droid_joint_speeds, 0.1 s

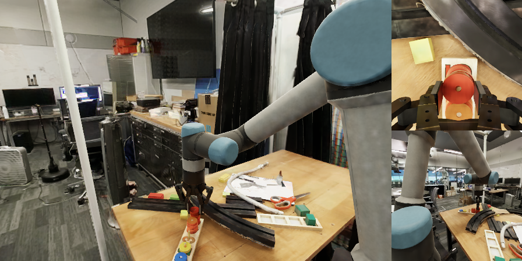R joints -180 -75 114 -129 -90 55, 514 137 77, 0 0 -100, -82 -58 0, 34. Camera 31 547 524, 73 -64 -25, -66 -75 -2

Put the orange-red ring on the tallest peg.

[0.01, -0.08, -0.04, 0.11, -0.01, 0.01, 0.11]
